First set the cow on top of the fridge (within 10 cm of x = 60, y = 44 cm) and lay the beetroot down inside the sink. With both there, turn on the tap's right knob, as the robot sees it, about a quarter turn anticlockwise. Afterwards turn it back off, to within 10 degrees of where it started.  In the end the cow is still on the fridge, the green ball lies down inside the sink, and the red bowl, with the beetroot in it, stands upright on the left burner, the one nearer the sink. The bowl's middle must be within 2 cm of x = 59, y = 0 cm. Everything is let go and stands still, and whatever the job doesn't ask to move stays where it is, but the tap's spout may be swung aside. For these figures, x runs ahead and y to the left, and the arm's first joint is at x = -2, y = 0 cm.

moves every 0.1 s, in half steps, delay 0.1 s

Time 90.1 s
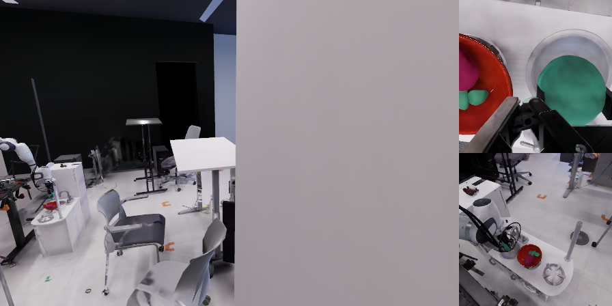C515 R000791854503600501458500591057e000632820

R514588527499516496490
R514572520499512496490
R514578520499512496490
R515582521499514496490
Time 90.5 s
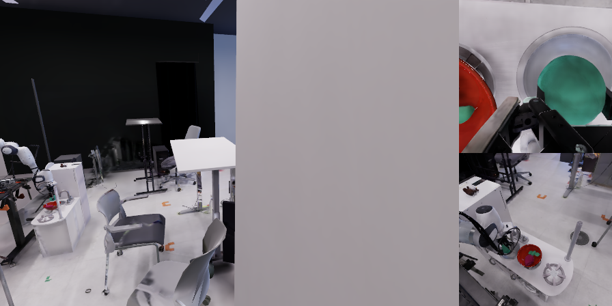C515 R000802857504600502465500594057e000643823

R516590523501516494490
R515572519499512496490
R513570515499508496490
R514562514499506496490
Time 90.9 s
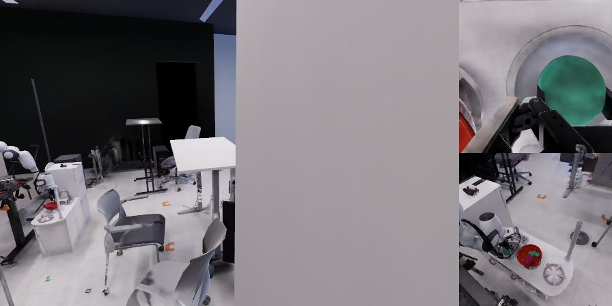C515 R000813859505600502471499596057e000655824

R515558511497506497490
R513552510
R511546507
R509538505
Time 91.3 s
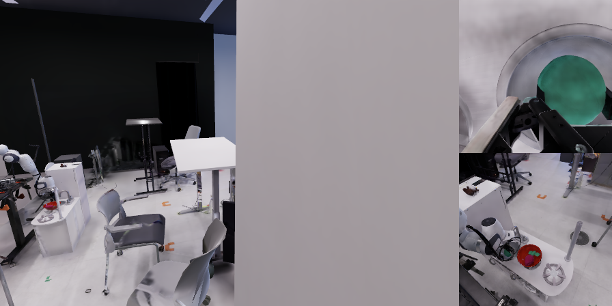C515 R000819860507600503474499596057e000663824

R508530504
R507526502
R506522501
R504522499
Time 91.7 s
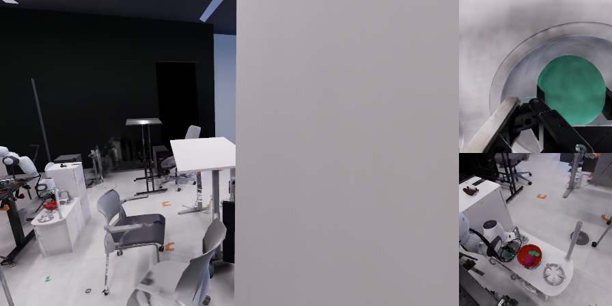C515 R000824861508600503474499597057e000669823

R504522499
R502516499
R502510499
R502504499
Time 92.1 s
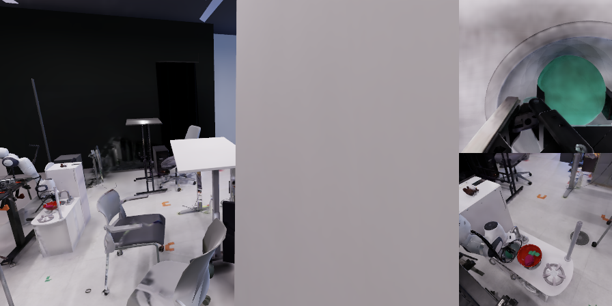C515 R000827861508600503474499597057e000673822

hold
hold
hold
hold
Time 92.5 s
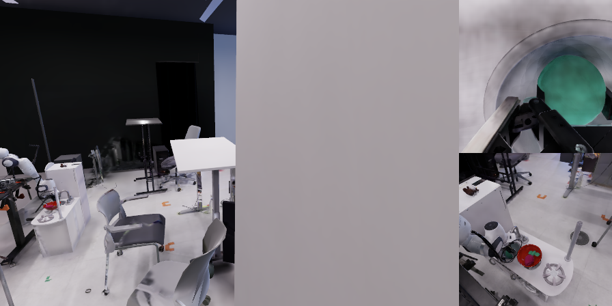C515 R000827861507600502474500597057e000673822

R499500498498500501518
R499502498498500501518
R499502498500500500518
R500502497500500500511
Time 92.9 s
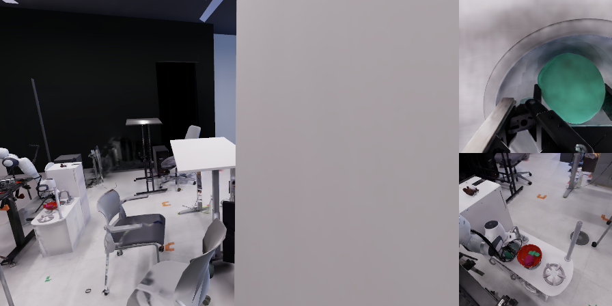C515 R000827861507600501474501597071e000673823

R499470498
R496440498
R494394489
R489354478500500503500
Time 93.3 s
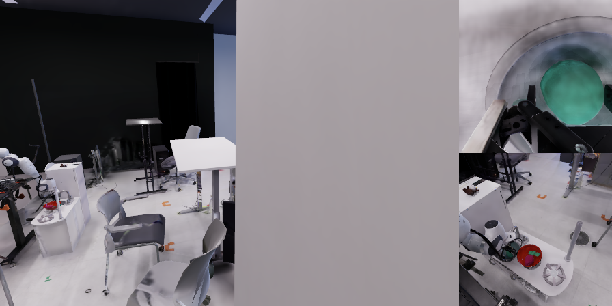C515 R000824861508600502474500597074e000668823

R482330453498500510514
R475360453496500511514
R468358436497498515512
R462362428498496517500
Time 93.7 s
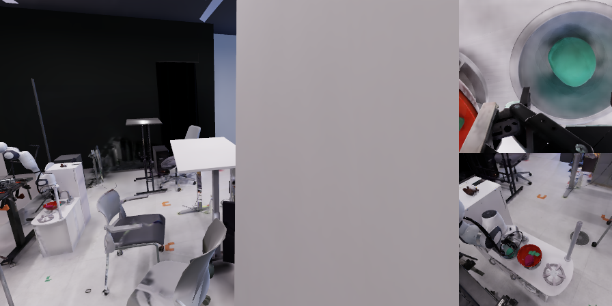C515 R003806857506600500477501597088e000650823

R459356422497494518500
R460362432500492518500
R460374445501492517500
R459408469503490513500
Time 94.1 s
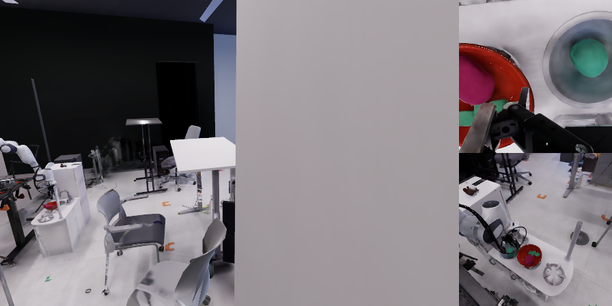C515 R003790846501600497478503598088e000634820

R459438485503490510500
R462464498504490507500
R466478502504490505500
R474482503504490505500
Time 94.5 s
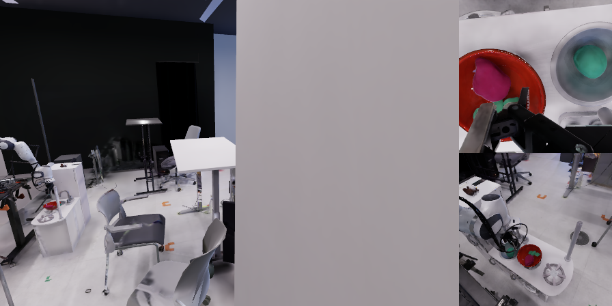C515 R001785844498600497478502598088e000627817

R480480504504490502500
R487478503504492502500
R493482501503494500500
R499488498
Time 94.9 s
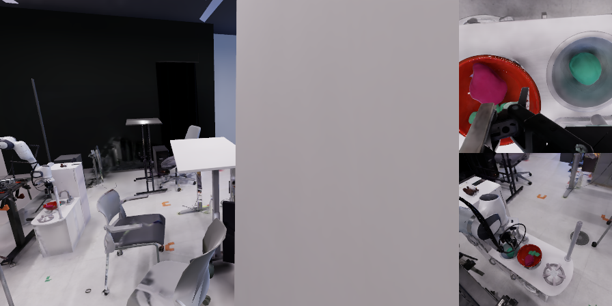C515 R000783845496600498475500597088e000624816

hold
hold
R501506502
R503508503
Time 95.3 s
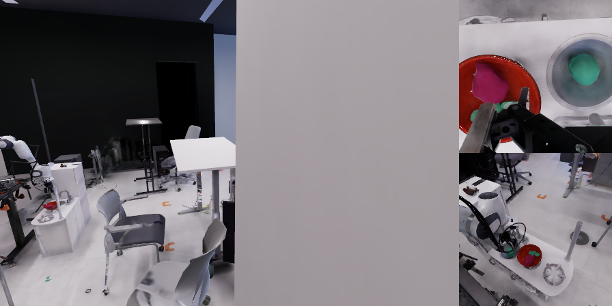C515 R000782844496600499474500597088e000623815

R504506502
R504506502
R504506502
R504506502
R503506500
R503506500
R503506500
R504506502
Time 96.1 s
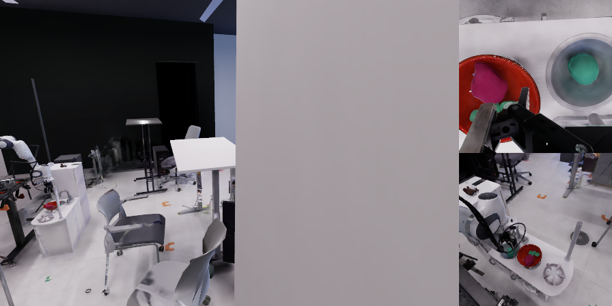C515 R000782844496600499474500596088e000623815

R504504502
R504502502
R504502502
hold
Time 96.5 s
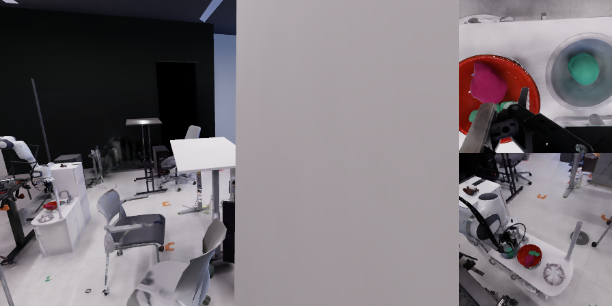C515 R000782845497600499474500597088e000623815

hold
hold
hold
hold
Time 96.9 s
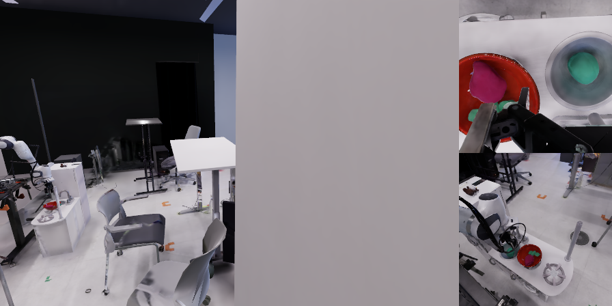C515 R000783845497600499474500596088e000624815

hold
hold
hold
hold
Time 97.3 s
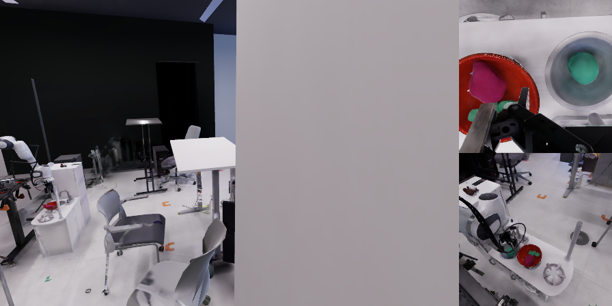C515 R000783845497600499474500596088e000624815

hold
hold
hold
hold
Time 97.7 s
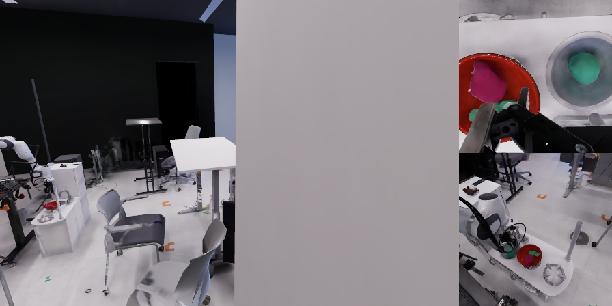C515 R000783845497600499474500596088e000624816

hold
hold
hold
hold
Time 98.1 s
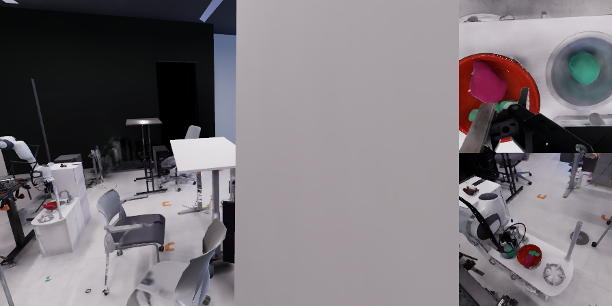C515 R000783845497600499474500597088e000624816

done
